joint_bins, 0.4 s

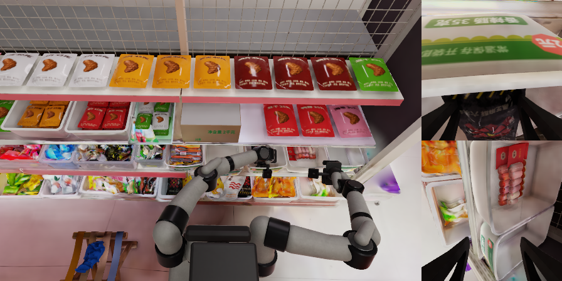R joints -67 100 -77 -94 -1 -16 -23, 383 -508 414, 62 0 -79, 79 0 62, 59. L joints -69 -28 -73 -45 -51 -17 -74, 490 -232 329, 42 12 -90, -7 99 10, 63. Camera -156 21 1486, 54 1 -84, 3 -100 1

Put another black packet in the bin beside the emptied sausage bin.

128 128 128 128 128 128 128 171 178 94 202 180 25 94 140 165
